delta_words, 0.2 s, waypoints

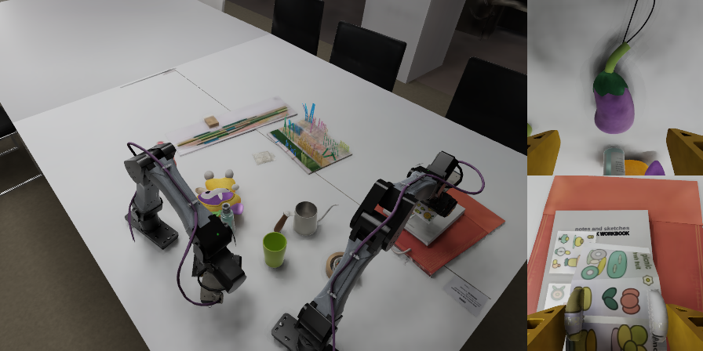R 535 831 765, 50 76 41, 62 2 -79, 66. L -125 888 551, 1 95 31, -100 0 3, 75. Camera 956, 0 69 73, 100 0 0

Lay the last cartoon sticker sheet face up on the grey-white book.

R right 16 down 24 away 4 cw 1 tipright 2 close 7 L right 0 tipaway 0 close 1
